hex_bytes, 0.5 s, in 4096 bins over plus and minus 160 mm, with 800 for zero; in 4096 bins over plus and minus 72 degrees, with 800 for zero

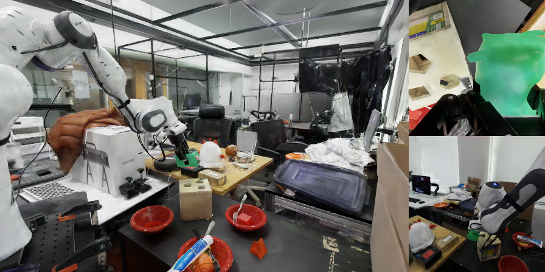R -87 322 963, 36 92 18, 9 -22 97, 54. Camera 551, 0 20 98, 100 1 0

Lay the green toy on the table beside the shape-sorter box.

9857EBC66876762954D5D
